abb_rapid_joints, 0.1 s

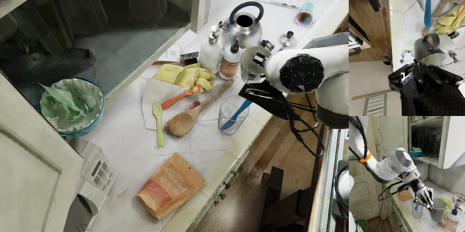R joints -38 -23 21 -163 -56 146 130, 352 -212 194, 7 -63 -77, 97 -13 19, 8. Camera 432 353 870, 17 -42 -89, -93 -36 0
MoveAbsJ [-38.3,-23.0,20.8,-162.5,-56.0,146.3,130.2], vmax, fine, tool0;
g_MoveTo 8.0;

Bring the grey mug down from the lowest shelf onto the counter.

MoveAbsJ [-41.6,-18.0,22.1,-161.9,-60.3,147.6,136.8], vmax, fine, tool0;
g_MoveTo 0.0;
